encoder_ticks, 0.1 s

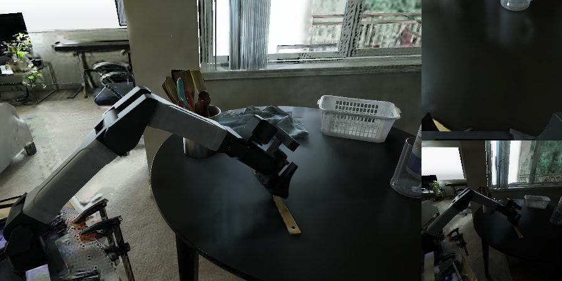R joints -18 142 110 -7 6 6, 595 -205 20, 70 -34 -63, -44 -90 -1, 52. Camera 25 -575 518, 58 68 -46, 76 -65 -2
1845,3668,3301,1969,2116,2113,52

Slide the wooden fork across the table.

1857,3606,3198,1937,2115,2115,52
